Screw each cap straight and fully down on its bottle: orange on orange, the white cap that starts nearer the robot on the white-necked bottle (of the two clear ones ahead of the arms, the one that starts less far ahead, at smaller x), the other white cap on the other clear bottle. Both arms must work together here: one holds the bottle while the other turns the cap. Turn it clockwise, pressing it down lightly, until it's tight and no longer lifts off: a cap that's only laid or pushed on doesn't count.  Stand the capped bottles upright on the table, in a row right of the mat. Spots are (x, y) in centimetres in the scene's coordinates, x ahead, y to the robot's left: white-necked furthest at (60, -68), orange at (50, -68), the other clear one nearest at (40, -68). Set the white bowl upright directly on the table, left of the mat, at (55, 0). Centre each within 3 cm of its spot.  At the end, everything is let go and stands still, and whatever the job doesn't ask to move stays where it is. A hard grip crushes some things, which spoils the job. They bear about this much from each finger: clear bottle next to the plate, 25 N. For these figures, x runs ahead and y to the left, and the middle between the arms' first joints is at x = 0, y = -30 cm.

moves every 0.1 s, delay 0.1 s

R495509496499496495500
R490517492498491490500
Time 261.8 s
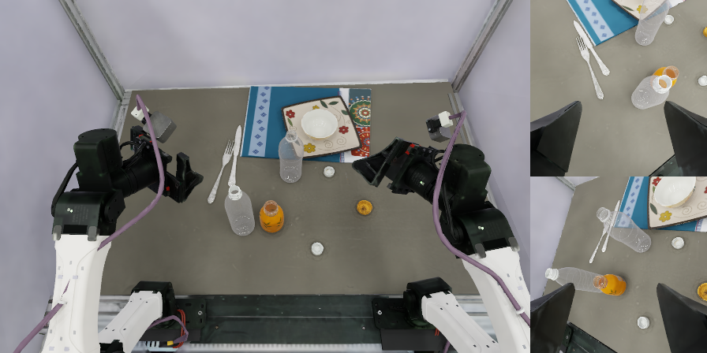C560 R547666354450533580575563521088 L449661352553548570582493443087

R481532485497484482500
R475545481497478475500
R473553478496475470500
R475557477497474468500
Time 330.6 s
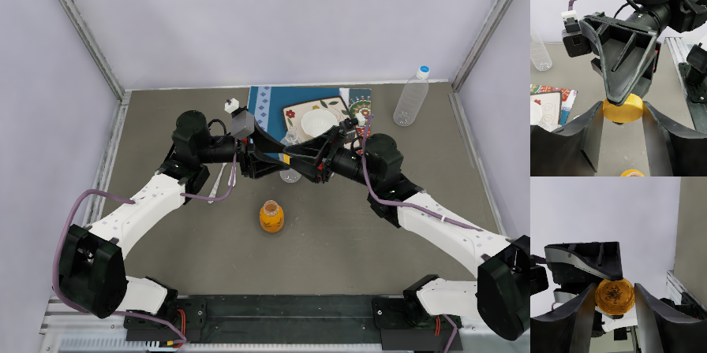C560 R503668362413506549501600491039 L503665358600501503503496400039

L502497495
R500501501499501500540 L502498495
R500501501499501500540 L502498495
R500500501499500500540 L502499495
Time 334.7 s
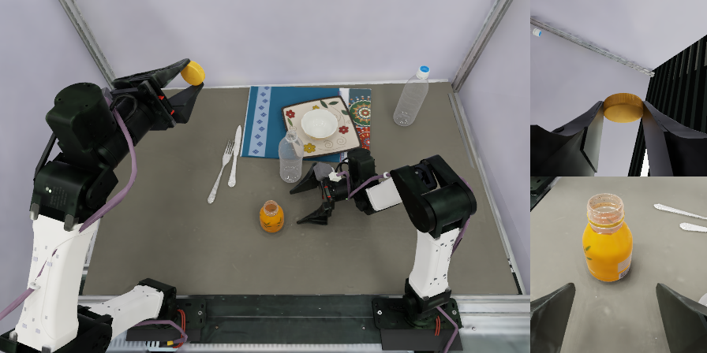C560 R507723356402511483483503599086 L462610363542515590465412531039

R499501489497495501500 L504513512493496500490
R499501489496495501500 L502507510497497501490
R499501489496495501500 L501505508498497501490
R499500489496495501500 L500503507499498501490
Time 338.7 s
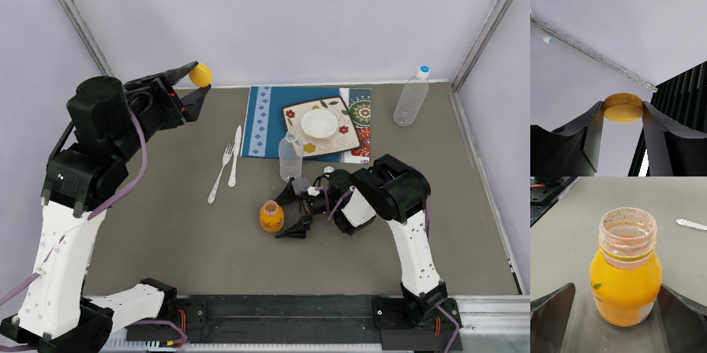C560 R492729349403504478478505597086 L464615366538523590463415537039

R492498504
R495498504
R497497505
R497497504
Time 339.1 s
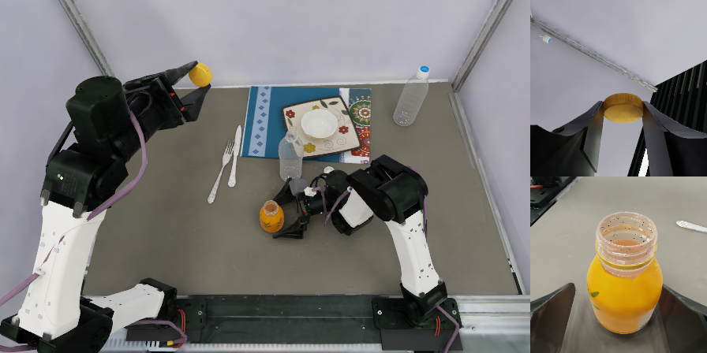C560 R491729349403504478478505597086 L464615366538522590463415537039

R497497504
R497497504
R497497504
R497497504
R497497504
R497498504
R498499502
hold
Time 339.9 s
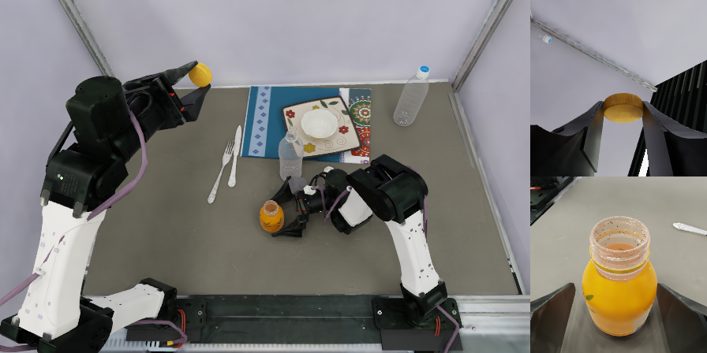C560 R490729350402503478479505598086 L464615366538522590463415537039

hold
hold
R500500500499500501460
R500500500499500501460
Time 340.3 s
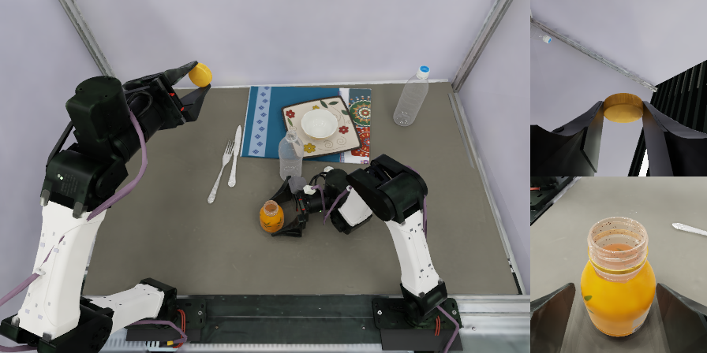C560 R490729350402503479479505598081 L464615366538522590463415537039

R500500500500500501460
R500500500500499500460
R500500500500499500460
R500500500500499500460
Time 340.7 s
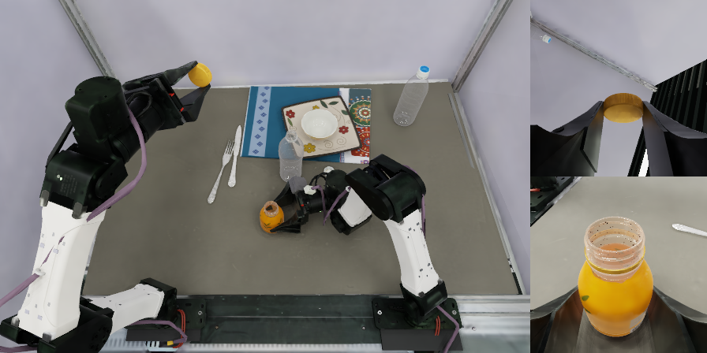C560 R490729350402502479479505598062 L464615366538522590463415537039

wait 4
R500490500
R500479500500501500490
R500457505505506502490
R499435510510510504490
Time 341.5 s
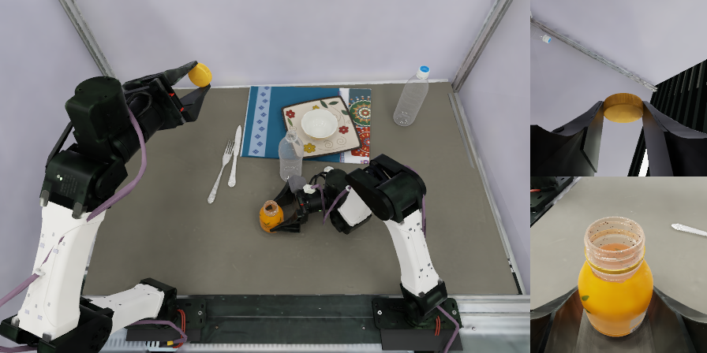C560 R489727350402502479479506598062 L464615366538522590463415537039

R500423517518517507490
R500425521522523509490
R501436525523527509490
R501443529523530509490
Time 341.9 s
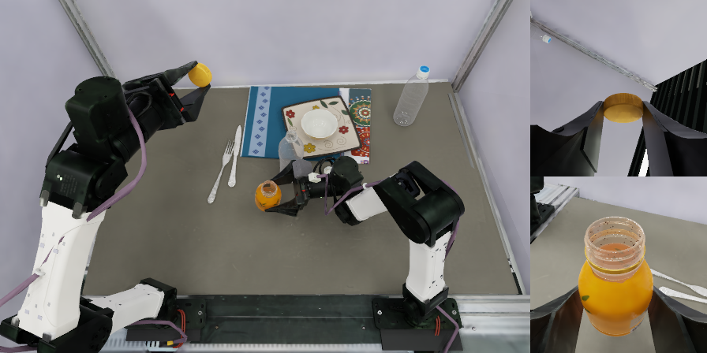C560 R488703355401495491492486599062 L464615366538522590463415537039

R502443534524532510490
R503439538526533511490
R504436542527534511490
R504431545529534512490
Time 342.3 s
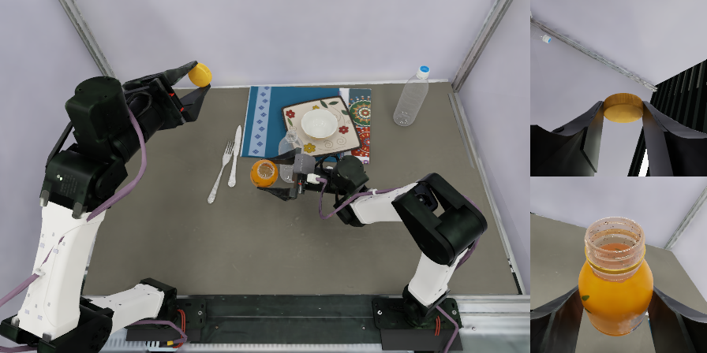C560 R487687362402485514519465592062 L464615366538522590463415537039

R504424549531534513490
R505419549532535514490
R507420549532535514490
R507424549532535514490
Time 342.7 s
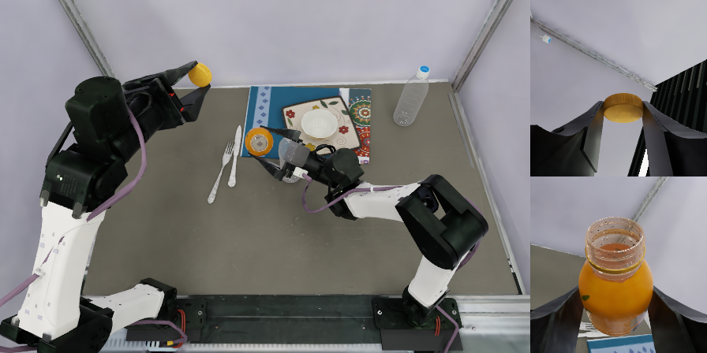C560 R485668374412467533546447571062 L464615366538522590463415537039

R508430549530535513490
R509432548530535513490
R511429545530535513490
R511427542531534514490
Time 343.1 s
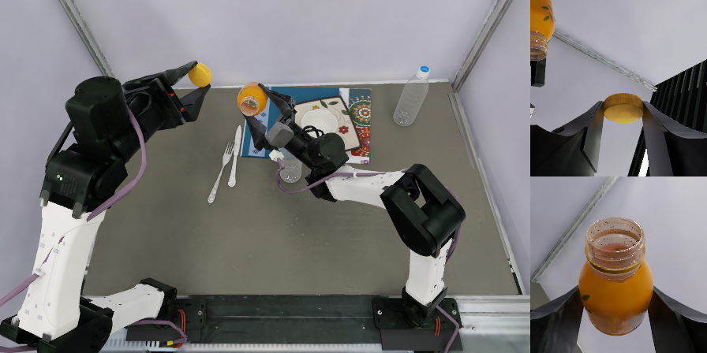C560 R483649389428446544569439538062 L464615366538522590463415537039

R510428537530534514490
R509429533529534514490
R503443509522528511490
R497456487515522507490
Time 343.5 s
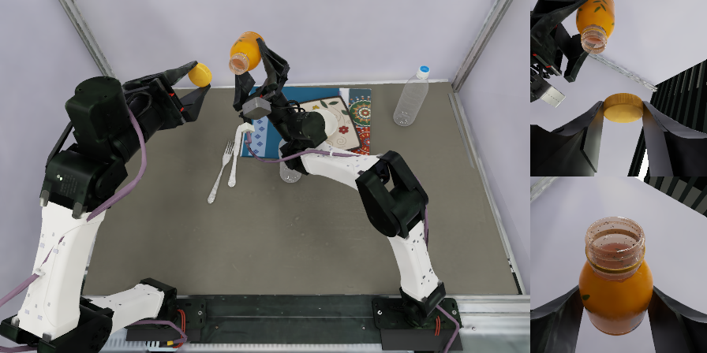C560 R482628402450424541583444499062 L464615366538522590463415537039

R494473472508515503490
R493479467505510502490
R500482474503508502490
R508482482502507502490
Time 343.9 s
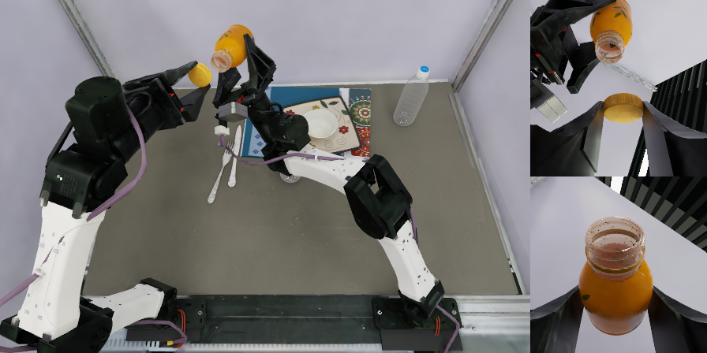C560 R475622395455420539584447486062 L464615366538522590463415537039

R513482487502507503490
R515482488502506503490
R514482489502505503490
R514483490502504502490
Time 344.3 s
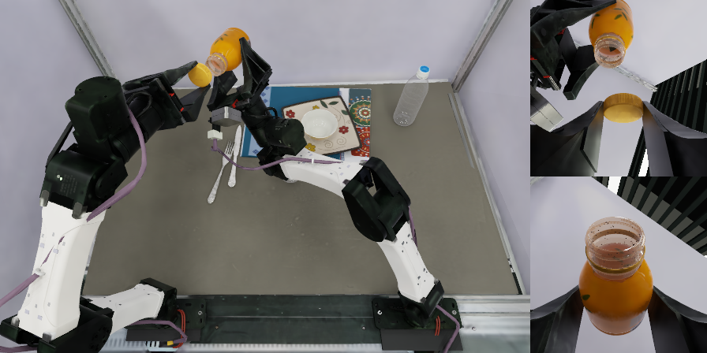C560 R474622393457419540583447484062 L464615366538522590463415537039

R514484491502504502490
R515484492502504502490
R514484492501504502490
R514484492501504502490
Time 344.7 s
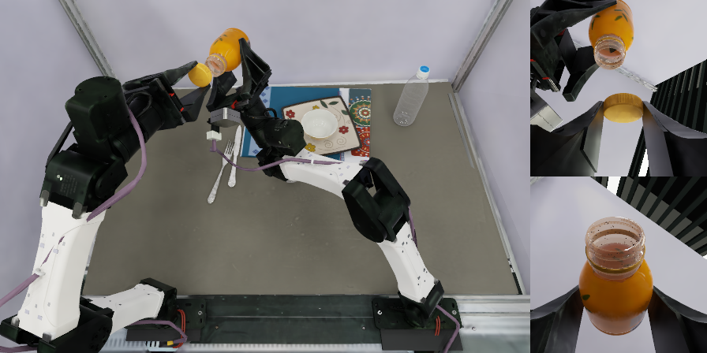C560 R474622392457419540583447483062 L464615366538522590463415537039

R514484492501503502490
R514485492501503502490
R513485492501503502490
R513486492501503502490
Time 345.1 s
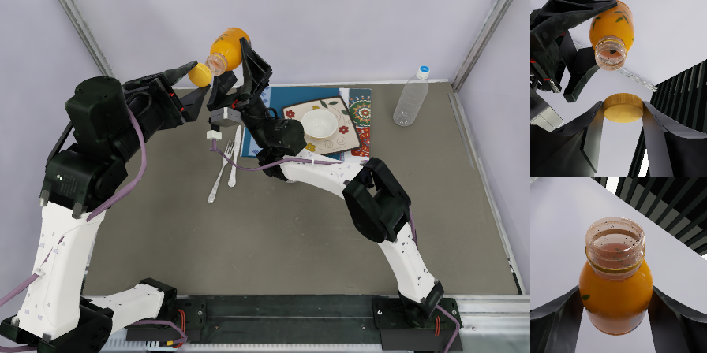C560 R474621392457419540583447483062 L464615366538522590463415537039

R513486493501503502490
R513486493502503502490
R513485492502503502490
R513485492502503502490
R512486492501503502490
R512485492501503502490
R512486492501503502490
R513485492502503502490
R513486493502503502490
R513486493502503502490
R513485493502503502490
R513485493502503502490
R513486493501503502490
R513485493502503502490
R512486493501503502490
R511488494501503501490 L500501501
R509490495
R507492496501502501490 L500502502
R506494497500501501490 L501502502499500501490
R504496498 L501503502
R502498500 L501503503
R500500500500500500490 L501504504
R500500501 L501504504
L502506506
L502508508498500501490
L503509509497500501490
L503511511497500502490
L504512512497500502490
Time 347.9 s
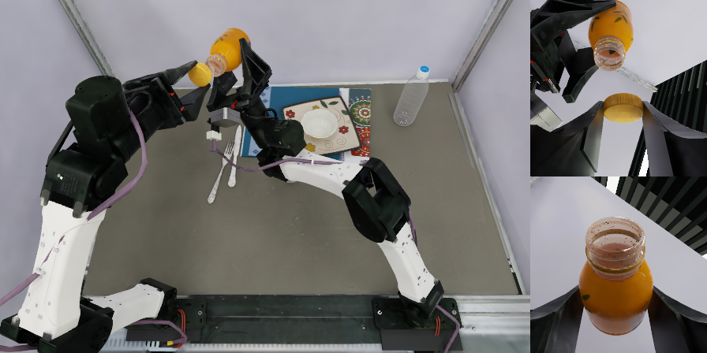C560 R474622392457419540583447483062 L464615367538523590463415537039

L503511511497500502490
L503510510497500501490
L503511511497500501490
L503511511497501501490
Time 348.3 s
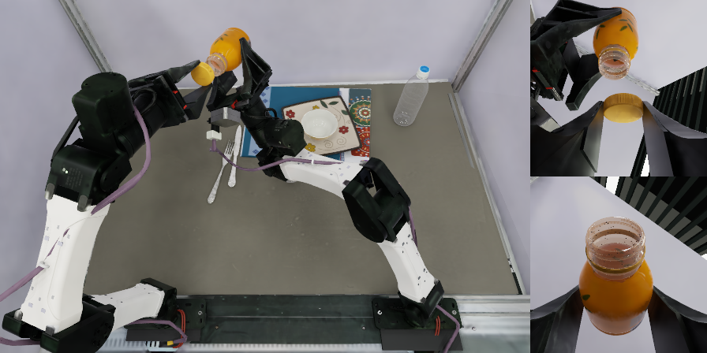C560 R474621392458419540584448483062 L464617369537525589464415539039

L503511511497501501490
L504512511497501501490
L505511510497502501490
L506511510498502501490
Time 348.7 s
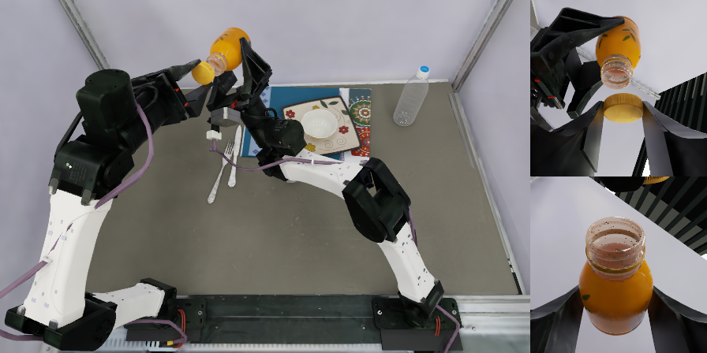C560 R474621392458419540584448483062 L464618371536527589464416540039

L506511511498502501490
L506510510
L507509512
L507509513
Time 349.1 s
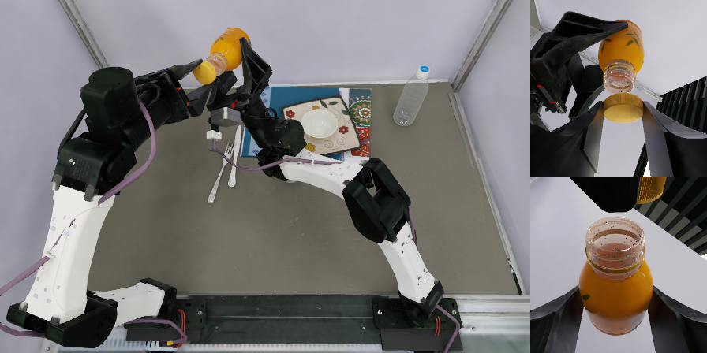C560 R474621392458419540584448483062 L464620372537528589464416541039

L507508513
L507508513
L508507513
L507506511
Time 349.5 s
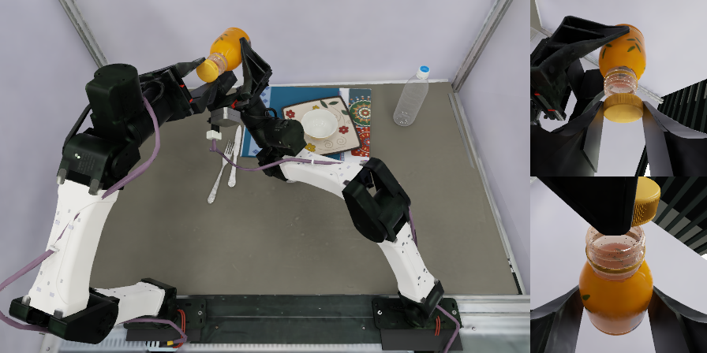C560 R474621392458419540584448483062 L465621374537528589465416541039

L507506512
L507506512
L507505511
L507505512
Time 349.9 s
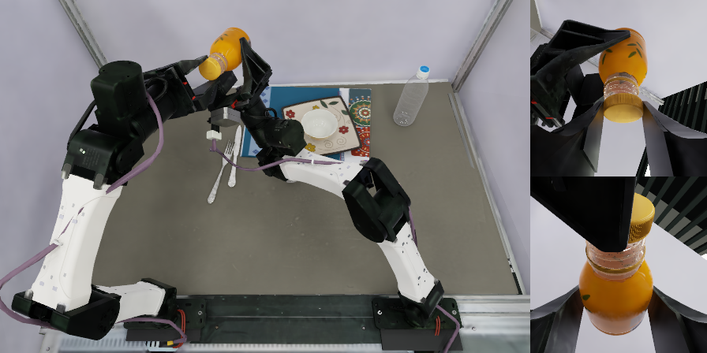C560 R474621392458419540584448483062 L466621377537529589465416542039

L507505513
L506505512
L507504513
L507503514
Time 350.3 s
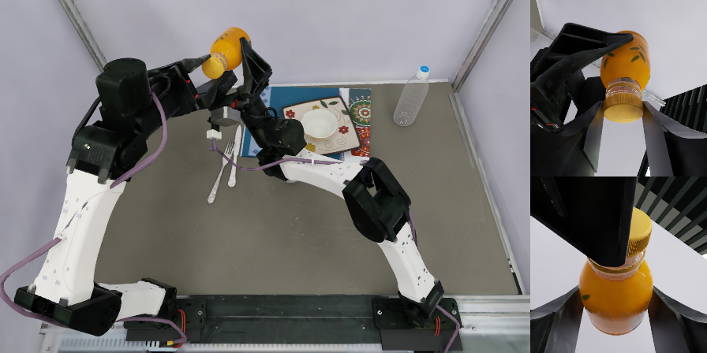C560 R474621393457419541583447483062 L467623379537530588465417543039

L506502512
L505502511
R500499498 L505502512
R500499497 L505502511
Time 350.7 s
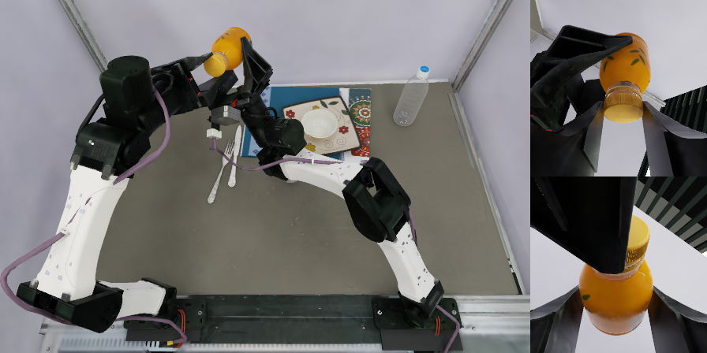C560 R475622393458419542583448483062 L467623380537529588465417543039

R499499497 L505502511
R498499496 L504502509
R498499496 L504502508
R498499496 L504502508
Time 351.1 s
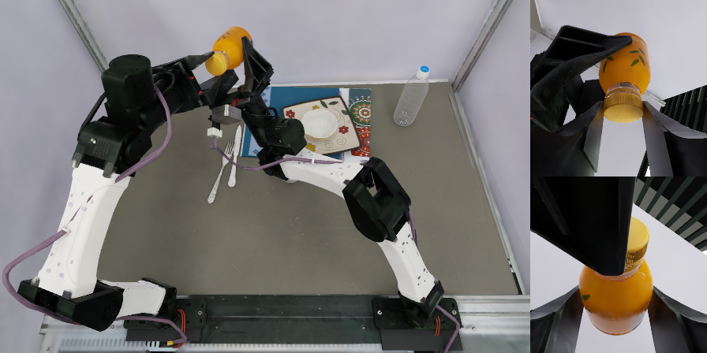C560 R475622394459419542584448483062 L468623381538529588465416543039

R498499496 L504502508
R498499496 L504501508
R498499496 L504501508
R498499496 L504501508
R500500500500500500490 L500500500
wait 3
L500500501504503507490
L500499502509505513490
L500499502512507519490
L502499503513509523490
L503499505513509525490
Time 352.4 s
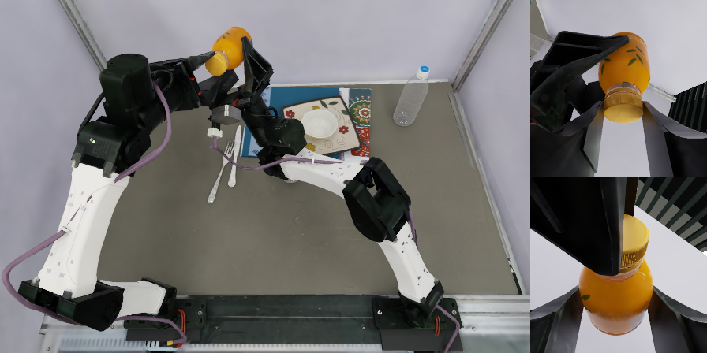C560 R475622394458419542584448483062 L468623381538527588476411538039

L504499506513509527490
L504499506512508527490
L503499505512508527490
R498500499 L502499504512508527490
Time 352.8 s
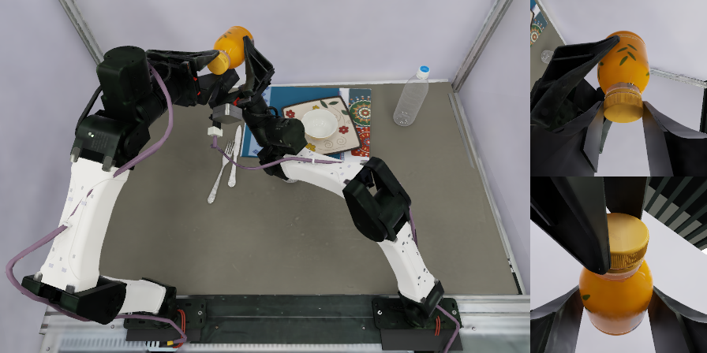C560 R476622394460419543584449483062 L468622382539526588505404527039

R497500498 L501499503512507527490
R497500498 L502500504512507528490
R497500499 L502500504512507528490
R497500499 L501500505512507528490
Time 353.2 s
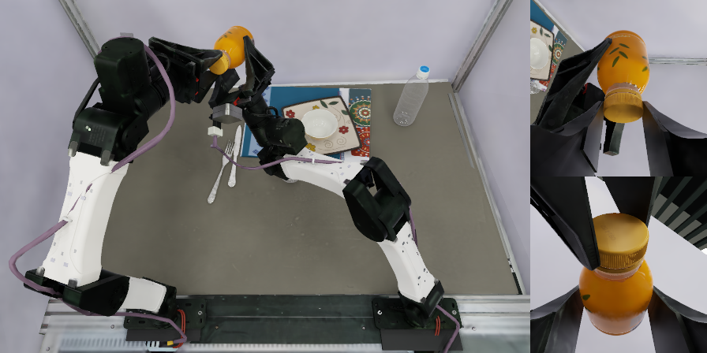C560 R476621394459419543584449483062 L468621382539527588530406515039

R498500499 L502500506512507528490
R498500499 L503500507512506528490
R498501499 L503500507512506528490
R497501498 L502500506512506528490
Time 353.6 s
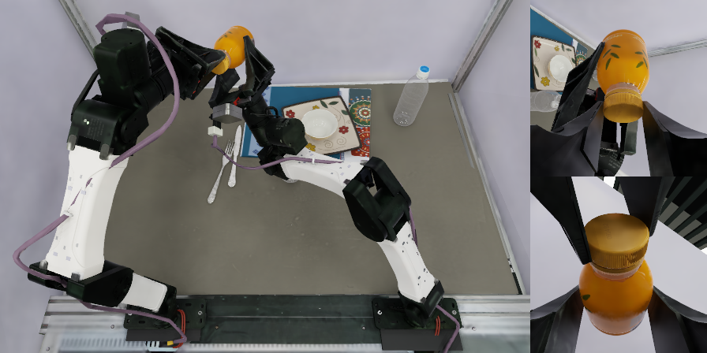C560 R476621394460419543584449482062 L468620383539527588554416502039

R496501498 L503501507512506528490
R496500498 L502501507512506528490
R496501498 L502502507513506528490
R495501498 L502502506513506529490
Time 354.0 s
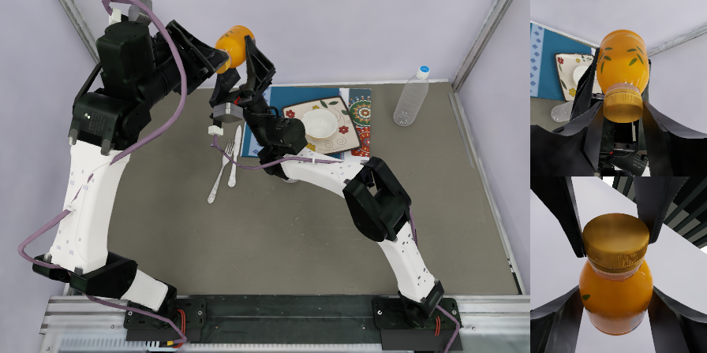C560 R477621394461419543584450482062 L469619383540528588571430490039

R494501498 L500500500500500500490
R492503499499498497490 L500500500500500500490
R491504500499498496490 L500502501498499497490
R492504500499498497490
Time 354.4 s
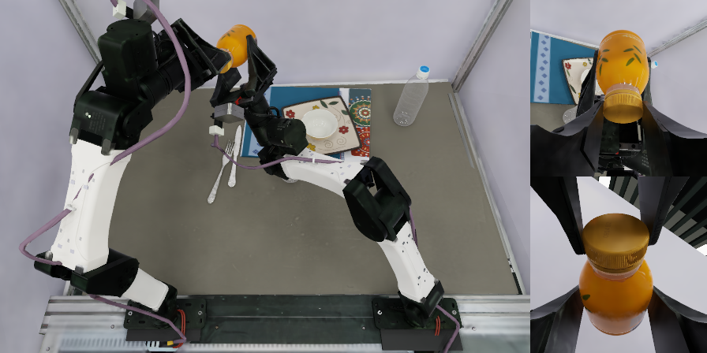C560 R477621394462418542585451481062 L470618383540527588574435486039

R492504499499498497490
R492504500499498497490 L500501500501500502490
R492504499499498497490 L500501499503502506490
R492504500499498497490 L500500498506503513490
R492504499499498497490 L500499496508505519490
R492504499499498497490 L499498494509506521490
R491505501498498496490 L497499493509505521490
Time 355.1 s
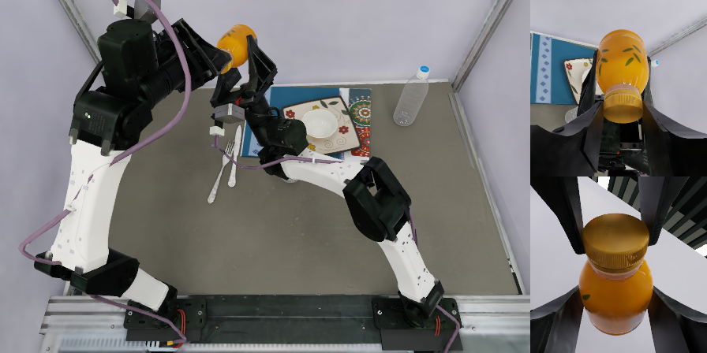C560 R478620393462417541585452481062 L470617382540527588576438484039

R490507504497499495490 L495500495507504518490
R490508506496499495490 L494501494506502514490
R491508506496499496490 L493500492504502511490
R492509507495500496490 L493500492504501509490
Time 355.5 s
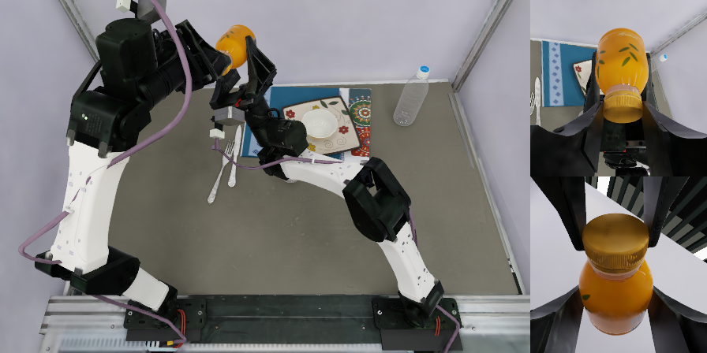C560 R477619392461416539585452481062 L470617380541527587581446479039

R493508507495500496490 L493499489503501509490
R493508507496500496490 L492498486503501508490
R493508508496500496490 L491498485503501508490
R494508508495500496490 L490497484503501508490
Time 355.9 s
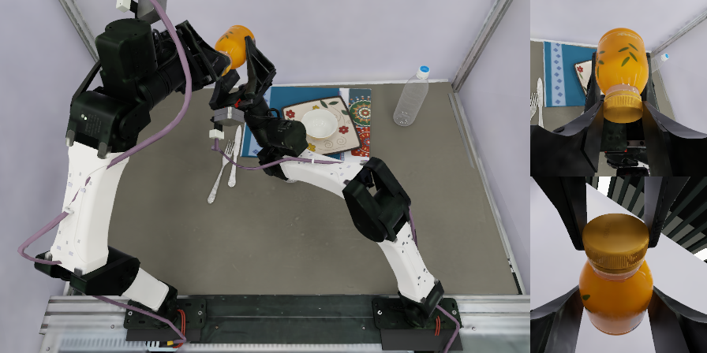C560 R476619391461416538585451481062 L470617380540527587582447479039

R495508509495500497490 L490497483503501507490
R496509510495501497490 L491497484503501507490
R497509511495501497490 L492497486503501507490
R498509513494502497490 L493497487503501507490
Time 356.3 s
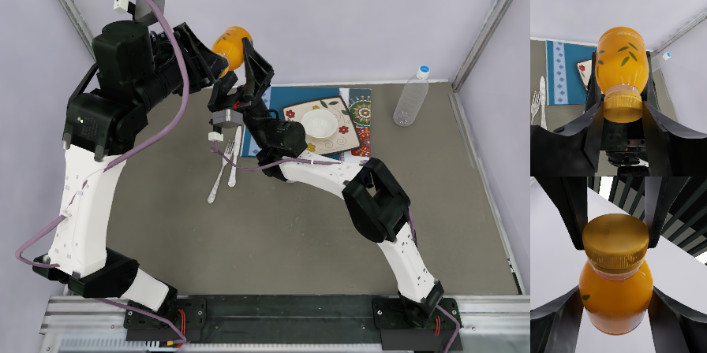C560 R475619390460416537585451482062 L469617379540528587583448479039

R499509514494502497490 L494497488503501506490
R499509514494502497490 L494497488503501506490
R499509514494502497490 L494497488503501506490
R499509514494502497490 L494497488503501506490
R499509514494502497490 L494497488503501506490
R499509513494502498490 L500500500500500500490
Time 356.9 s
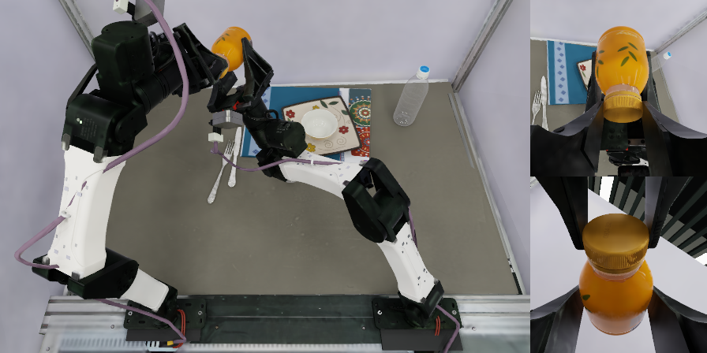C560 R475619390459416536585451482062 L469617378540528588583448479039

R500509513494502498490 L500500500
R500508512494502498490 L502500502
R500508512494502498490 L502500502
R500508512494502498490 L502500502500500499525
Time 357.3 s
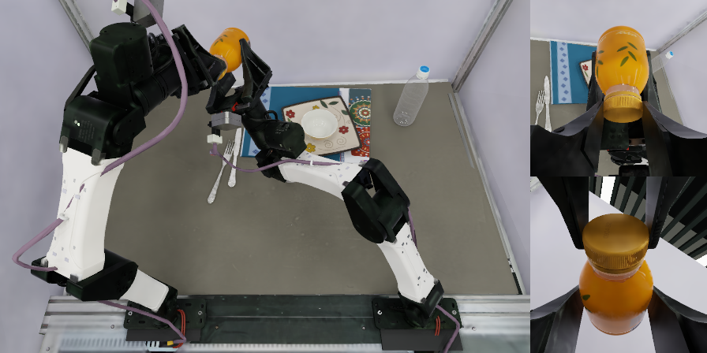C560 R474619389459416536585451483062 L468617378539528588584450479039

R500508512494502498490 L502500502500500499525
R501507512495502499490 L502500502500500498521
R507501506498502502490 L504500502499501496500
R508498503500502503490 L506500501498501495500
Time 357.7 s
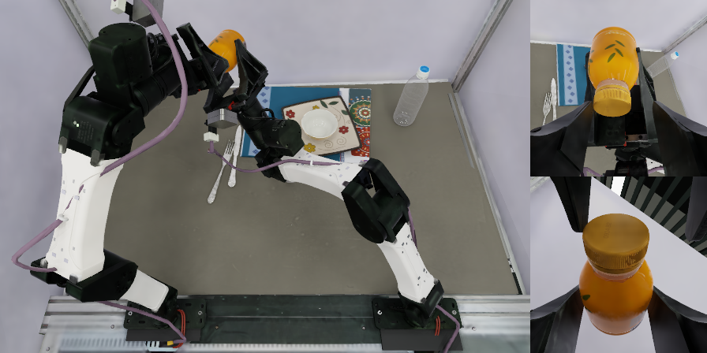C560 R472622392455421541583446485062 L467617378537528589586453479063

R508497501501501503490 L506500502498501495500
R509495498502501504490 L507501503497501495500
R509494496503501504490 L507501503497501495500
R509494496503501505490 L507501503497501494500
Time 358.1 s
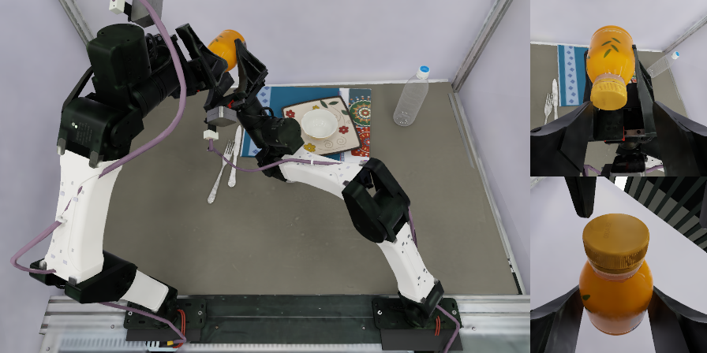C560 R472623394454422543582444486062 L467616377537527589586454478063

R514496504502501505490 L503499495497501494500
R519498512502501505490 L500497487497501494500
R540506520497500506490 L490498473498502496500
R558514524493498507490 L482501462499504497500
R574523518487497508490 L474522468502510503500
R586514506486495512490 L469541479505515507500
